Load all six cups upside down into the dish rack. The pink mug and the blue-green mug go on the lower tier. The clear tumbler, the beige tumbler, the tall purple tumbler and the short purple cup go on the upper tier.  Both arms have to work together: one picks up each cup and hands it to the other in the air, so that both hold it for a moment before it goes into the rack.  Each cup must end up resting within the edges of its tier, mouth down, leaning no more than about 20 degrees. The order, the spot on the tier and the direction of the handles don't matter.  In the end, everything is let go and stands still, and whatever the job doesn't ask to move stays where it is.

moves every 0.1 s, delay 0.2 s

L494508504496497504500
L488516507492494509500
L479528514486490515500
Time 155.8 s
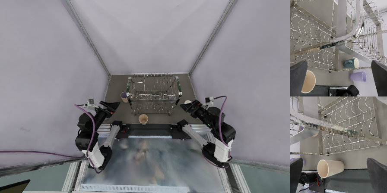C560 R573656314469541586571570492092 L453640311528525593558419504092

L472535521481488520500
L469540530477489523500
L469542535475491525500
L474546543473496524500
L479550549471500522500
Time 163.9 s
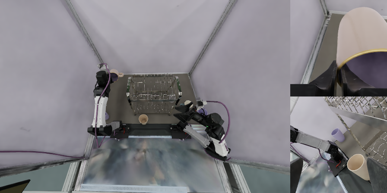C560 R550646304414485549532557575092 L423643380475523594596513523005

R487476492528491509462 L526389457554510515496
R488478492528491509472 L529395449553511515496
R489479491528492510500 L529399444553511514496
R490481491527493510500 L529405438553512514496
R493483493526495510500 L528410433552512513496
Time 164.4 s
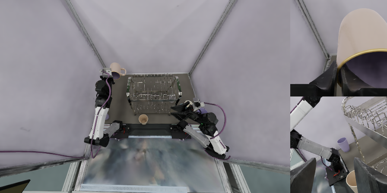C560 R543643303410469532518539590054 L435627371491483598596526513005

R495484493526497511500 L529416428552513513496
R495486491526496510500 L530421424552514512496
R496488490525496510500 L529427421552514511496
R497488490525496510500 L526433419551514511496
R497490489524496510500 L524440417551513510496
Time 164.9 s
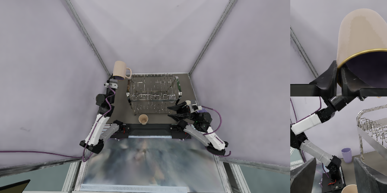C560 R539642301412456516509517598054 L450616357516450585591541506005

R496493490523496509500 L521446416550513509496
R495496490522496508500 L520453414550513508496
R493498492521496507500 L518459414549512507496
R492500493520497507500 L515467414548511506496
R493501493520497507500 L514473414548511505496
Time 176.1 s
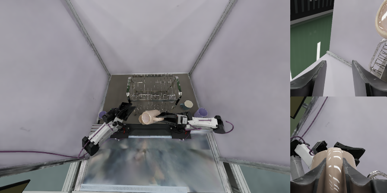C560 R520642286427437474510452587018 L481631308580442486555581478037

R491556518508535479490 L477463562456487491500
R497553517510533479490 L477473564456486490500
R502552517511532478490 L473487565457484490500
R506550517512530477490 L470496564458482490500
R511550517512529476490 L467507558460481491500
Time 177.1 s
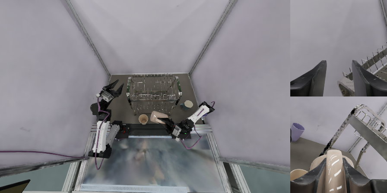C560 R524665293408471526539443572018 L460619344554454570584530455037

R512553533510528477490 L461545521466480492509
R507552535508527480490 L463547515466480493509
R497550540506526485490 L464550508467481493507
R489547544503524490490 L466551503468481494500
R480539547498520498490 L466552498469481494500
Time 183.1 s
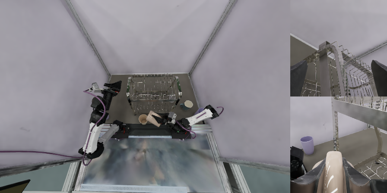C560 R512658300416469544544507590018 L454625348512480597556420477092

R477411490495477517490 L507445475536505478500
R483406496495478518490 L504452470535505480500
R487403501495479519490 L501457466533505481500
R490403506496480518490 L499465462532506482500
R493403510497480518490 L498470458531507482500
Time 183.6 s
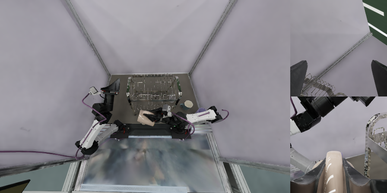C560 R498636299410465526523514596018 L459609340513443581535426442092

R496405516499482518490 L499480454530507484500
R499407520500483518490 L500488450529508486500
R505417520501487518490 L505504445529510490500
R510425518502490517490 L509518442528510494500
R516442506503493515490 L523538443525511504500
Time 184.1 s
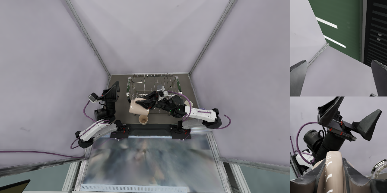C560 R488612311410459515506521598018 L460602324510418556512445417092

R520452497504496514490 L532551444523511512500
R522458491504498514490 L545553457517506520500
R523460492504500514490 L558552470512502525500
R524458495504502515490 L562540482507499525500
R524457496504503515490 L563534489504498524500
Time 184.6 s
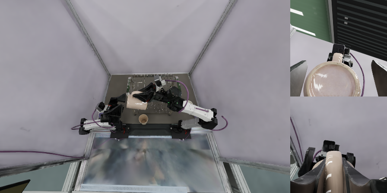C560 R486608314409459507498523597018 L472617306528410534500464407092

R523458498504504515490 L558533493502500523500
R521459499504504516490 L555532495501502522500
R519462501504504515490 L552534496500503522500
R516467501504503514490 L551535496500504521500
R513472499504502512490 L551535496499504521500
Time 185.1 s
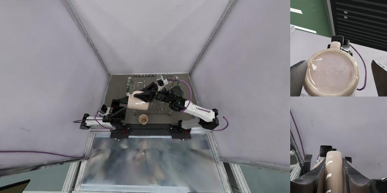C560 R489604313410457508498523597018 L474617304528410533506468406092

R510477499504501511490 L550535496499504521500
R507482499503501509490 L546533496499504520500
R506484500503501508490 L545533497499504520500
R505485499503501508490 L545533497499504520500
R505485500503501508490 L544533497499504520500
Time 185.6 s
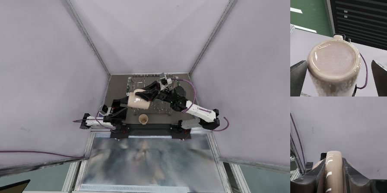C560 R490601313412454509498522598018 L475617304528410532506468405092

R505485500503501508490 L544533497499504520500
R505485500503501507490 L544533497499504521500
R505485500503501507490 L544533497499504521500
R505485500503501507490 L544533497499504521500
R505485499503501508490 L544533497499504521500
R505485499503501508490 L545533497499504521500
R505485499503501507490 L544533497499504521500
R505485500503501507490 L544533497499504521500
R500500500500500500490 L500500500500500500500
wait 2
L502501500
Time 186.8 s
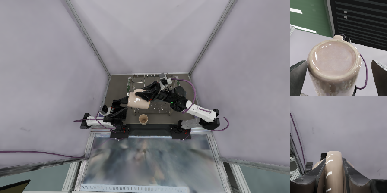C560 R490601313412454508498522598018 L475617304528409532506468405092

L502501500
L502501500
L502501500
L502501500
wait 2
L502501500
R503496501500501502490 L500505500
R505492502501502504490 L498508500
R507488502501503506490 L497512501
R509486502501503508490 L496515501
R507494501500502504490 L490505501500500498500
R502504500498501499490 L483494500501499494500
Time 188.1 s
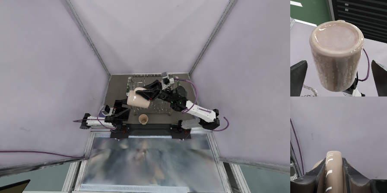C560 R493595314418444511500519598018 L482624304539414533508468406092

R499510500497500496490 L485488499501499493500
R498514499497499494490 L489488499501499494500
R495517498497498493490 L494487500501500496500
R493520497497497491490 L497485500501500496500
R491523496497497490490 L496480500501500495500
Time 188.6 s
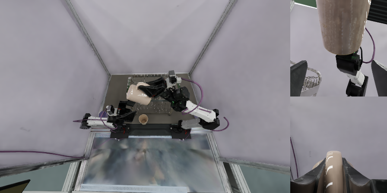C560 R497589315425436513502518598018 L488629304549419533510468406092

R489525497497497488490 L493473500501500493500
R488527497497496488490 L484467500502499489500
R488527497497496487490 L474462500502499485500
R487527497497496487490 L468461500502499482500
R486528497496496487490 L466460500502498481500
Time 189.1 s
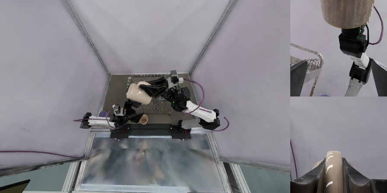C560 R498587315426434513502517598018 L498635304560427533513469406092

R484528499496496488490 L465459500502498481500
R484526500497497489490 L465459500502498481500
R486522501497498491490 L465461501502498481500
R490515502497499494490 L469470501502498484500
R494507501498500497490 L476479501502498487500
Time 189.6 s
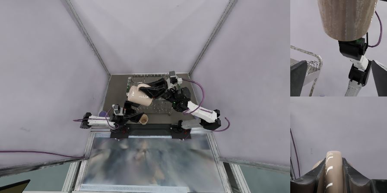C560 R496592314420441512501519598018 L496630304557425533511468406092

R497502501 L482486500502498491500
L488490501501499493500
R500498502 L494495500501499497500
R500498502 L498498500
R500498502
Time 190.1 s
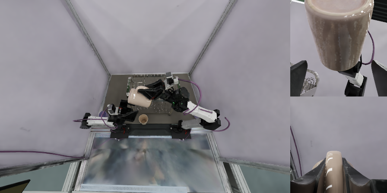C560 R495595314418444512501520598018 L489624304547418532509469405092

R500497502 L502502500
R501497502 L503502500
R502496501 L503502500
R503495501 L503502500
R503495501 L503502500
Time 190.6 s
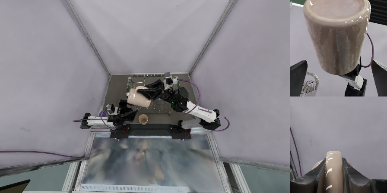C560 R494595314418444512501520598018 L488624304546417532509469405092

R503496500 L503502500
R502497500 L503502500
R502498500 L503502500
L503502500
L502502500
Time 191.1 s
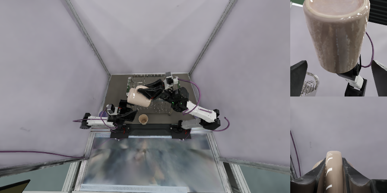C560 R495594314419443513501520598018 L488624304546417532509469405092

L502502500
hold
hold
hold
hold
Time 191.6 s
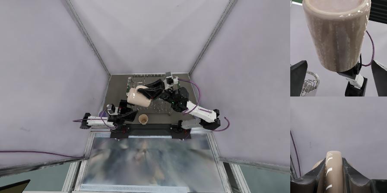C560 R495594314419443513501520598018 L489624304547418532509469405092

hold
L505491503499501499500
L510482507
L513474510
L515472510
L513475507
L512477506
L510483504
L507487504500502499500
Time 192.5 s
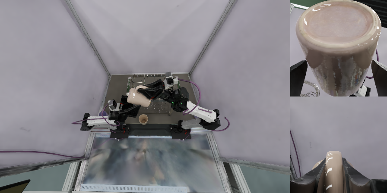C560 R495594314419443513501520598018 L494614308546417533510468406092

L504493501
L501496500
L498496499500501499460
L496496499500501498460
L496496499500501498460
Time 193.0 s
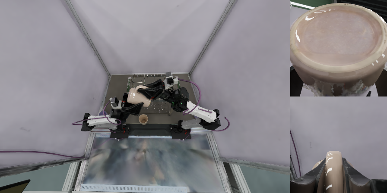C560 R495594314419443513502520598018 L498612309547418532509469405084

L496497500500500499460
L496496500500500499460
L497497500
L497497500
L496498500
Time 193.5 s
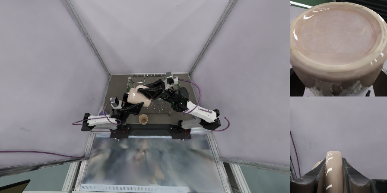C560 R495594314419443513502520598018 L498612309547418532509469405084

L497498500
L497498500
L497498500
L497498500
L497498500
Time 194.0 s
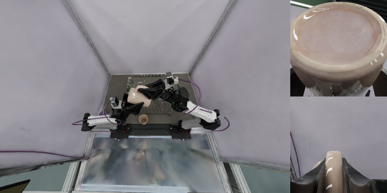C560 R495594314419443513502520598018 L498612309548418532509469405084

L497498500
L497498500
L497498500
L497498500
L497498500
R499500500500499500537 L497498500
R500500500500500500537 L497498500
R499501500500500500533 L498498500
R493511501499500496500
R487519504499500493500
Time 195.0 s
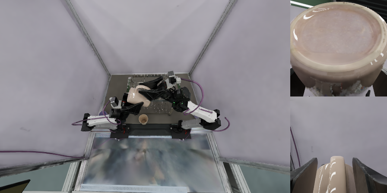C560 R498589313423438512500519598053 L497611309547418532510469406084

R483522506498500492500
R484522505498500492500
R498521503498499492500
R515519500498498493500
R541513501498499494500
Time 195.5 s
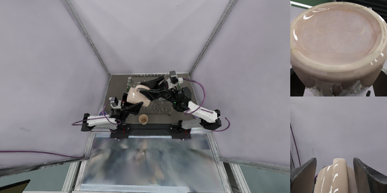C560 R496592314421440512500520598053 L497611309547418532510469406084

R563502500498500497500
R574502509495505495500 L502508497498497502490
R573508516492508492500 L507517493496495505490
R560521529486513486500 L519536484493493513490
R548530537482516482500 L531553478492492521490
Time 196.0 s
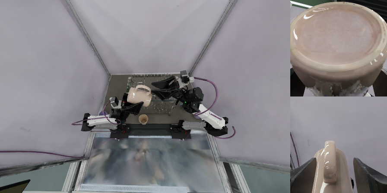C560 R519593318419445520509522597053 L497611308547418534509466406084

R539536542478518481500 L542572478492489529490
R539537542477519481500 L546580482493487533490
R543536539477520483500 L545587489494484535490
R545534538478520484500 L541589493495483534490
R549537541477520485500 L532588498495482532490
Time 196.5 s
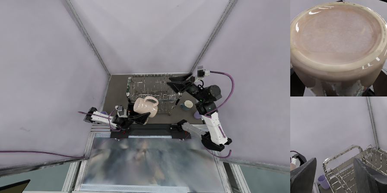C560 R540603336423469555545535582053 L511631297564437544522460411084

R552541543476520485500 L525583501495482529490
R556546543477519485500 L521583505496481528490
R558547540478518486500 L519583507496481528490
R559550534479515486493 L516582514497479528490
R560551530480514486493 L514578519498478527490
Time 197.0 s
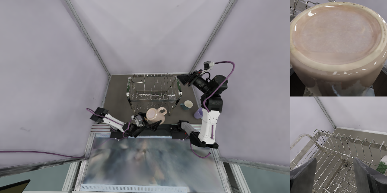C560 R564616356445501583574546549053 L525662296572468562554468422084

R555557525479511485494 L511566531499476524490
R550564521478509484500 L511555541500474521490
R538573516476506483500 L511541556500473518490
R532576512475505482500 L511534563501473518490
R523582509473503481500 L514530567501475518490
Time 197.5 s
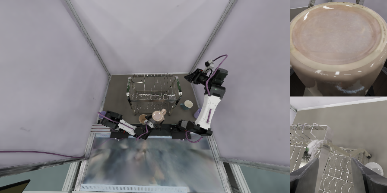C560 R585640369461535585586547520047 L531689307556490582581487443084

R518590508469501481500 L518527568500477517490
R511594506467499481500 L524534564498482515490
R510593504467498480500 L526539560496486514490
R507591501468498480500 L524539543493492510490
R506589499468497480500 L522535528490497508490
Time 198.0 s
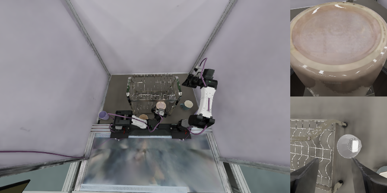C560 R589673373470571563593536504047 L539699335527497596596500473084

R503587497469496480500 L517522512491501504490
R502584495470496481500 L514511503492503501490
R501569494476496484500 L508507500494503501490
R500554495481496487500 L502507500496501502490
R503529499491498491500 L499504500
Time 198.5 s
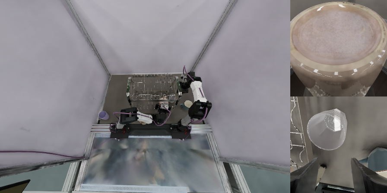C560 R586707371482595525598518499047 L545706343525507597597502475084

R504512501497500494500
R505503501500501496500 L498498501
R504500500501501497500 L498497501
R503500500 L498496501
R503500500 L498495501
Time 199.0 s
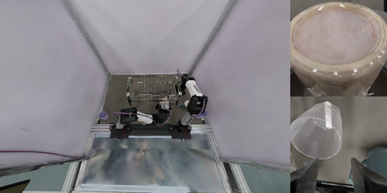C560 R586714371487598516599513500047 L546709342526509596596503474084

R502500500 L498495501
L498495501
L499495501
L499495501
R499498499 L499495501
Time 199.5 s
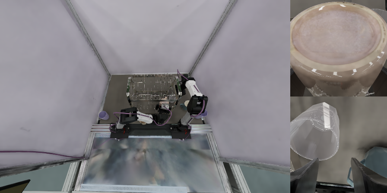C560 R587715371489598516599511500047 L546709343526510596596504474084

R499498499 L499495500
R499498499 L499496500
R500497500 L499496500
R500497500 L499496500
R500498500 L499496500
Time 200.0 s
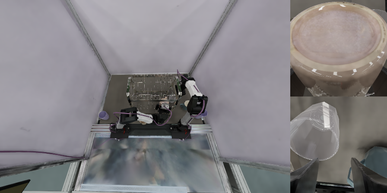C560 R587715371489598516599511500047 L546709343526510596596504474084

L499496500
L499497500
hold
hold
hold
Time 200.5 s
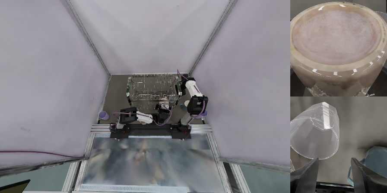C560 R587714371489598517599511500047 L545707343525509596597503475084

hold
R501508504 L500508499
R502516507501500500500 L500515498500501499490
R501525506 L500523498
R500532505 L499532498
R499532504 L498541499500500503490
R499531505 L496549498500500506490
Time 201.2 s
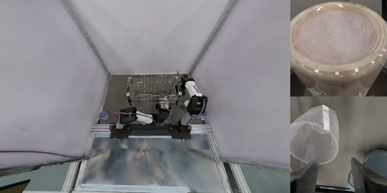C560 R587719371489598517599511500047 L546705343525507596597497475084

R499527505 L495549499499501509490
R499524504499500500500 L494544498499501509490
R499518504499500500476 L494535499499501508490
R499514504498500500476 L496531498499501507490
R499511502498500500482 L495531498499501507490
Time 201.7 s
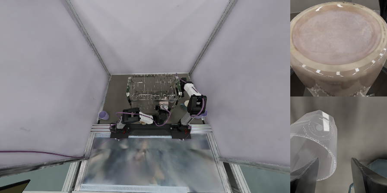C560 R587725371490598519599511500040 L546711343525507597597497476084

R499510501 L495531498499501508490
R499510500 L495531498499501508490
R499510500 L495531498499501508490
R499509499 L495529498499501507490
R499506499498500500478 L496520499500501505514
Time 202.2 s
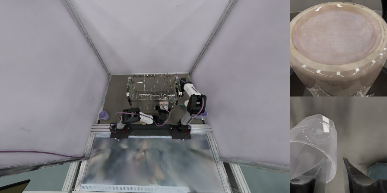C560 R586727372489598519599511500023 L546714343525508597597498475084

R500502499499500500478 L499506500500501501509
R500500500500500500486 L501502500500501501509
R500499500500500500494 L500504499
R500499500500500500494 L500505499500501504500
R500499500500500500494 L500505499500501504500
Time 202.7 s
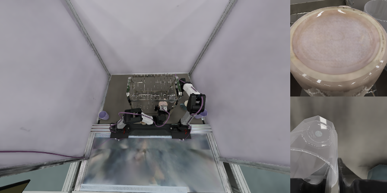C560 R586728372490598517599511500008 L545718343524508597597499476092

L499505500500501504500
R502487495499499500494 L496504492500500504500
R504475490498499500494 L493502484500500504500
R509457489499500502494 L489499473500499504500
R514440492503501504494 L487494462
R526421502512506509494 L488483459500499498500
R533410507519510513494 L487473459499500495500
R530405514524513518494 L489460465498502490500
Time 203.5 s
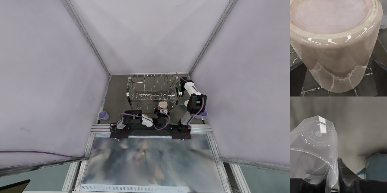C560 R590718371489598516599512497008 L544720333526510596596506473092

R522406520528513521494 L491450470496503485500
R506408525529511524494 L489440475495504479500
R496408528531511526494 L488436477494505477500
R486402530532510527494 L484436478494505476500
R481398531532510529494 L483437478494506475500
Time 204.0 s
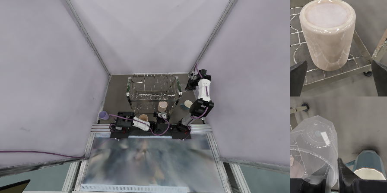C560 R603688380478585548593533483008 L542704321535508593593489466092

R476392530533508529494 L481439479493507475500
R473388528533507529494 L480441480493508475500
R466389520532503528494 L479440480493509475500
R459389512530501527494 L478441481493509475500
R447394497528496525494 L478442481493510475500
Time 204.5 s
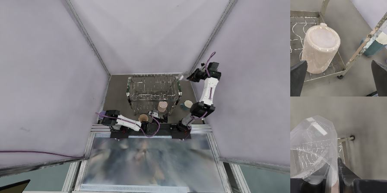C560 R598658391466557575575564485008 L535680314543503590583460461092

R436396484527493522494 L478442481492510475500
R425405467525489520494 L477441483492511474500
R422414456523487517494 L477441484492512474500
R422432448519486516494 L476441487492512474500
R425444447516485515494 L476441489493512474500
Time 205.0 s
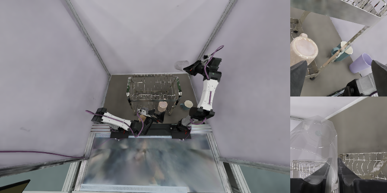C560 R576632388452530582556583502008 L526659308552495585563434458092

R429456446513485515494 L475440493494512473500
R433461446513485514494 L473438496494512472500
R437465444513486514494 L471436501495512471500
R439467442514486515494 L469435504496512470500
R443468440514486516494 L466435509497511470500
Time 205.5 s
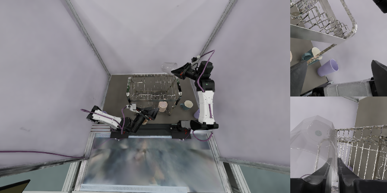C560 R545622366429515569538590519008 L515640308557486581537417459092

R446469439514485518494 L465436513498509469500
R450472440513485519494 L465441515499507471500
R452474441512485520494 L466446513500507473500
R463476451510488518494 L473455509501506478500
R473476460509491516494 L477462505501506481500
